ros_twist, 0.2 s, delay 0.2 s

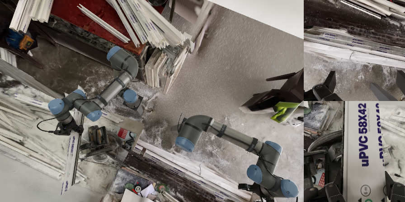R 434 -453 471, 46 19 -87, 40 -92 1, 60. L 247 690 472, 36 3 -93, 22 -97 5, 87. Camera 194 2 1518, -18 -9 -98, -45 89 0

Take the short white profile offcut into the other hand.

right_twist: {linear: {x: 0.024, y: 0.300, z: -0.001}, angular: {x: 0.00, y: -0.01, z: 0.72}}
right_gripper: {position: 0.021}
left_twist: {linear: {x: 0.139, y: -0.188, z: 0.087}, angular: {x: -0.18, y: 0.35, z: 0.58}}
left_gripper: {position: 0.087}
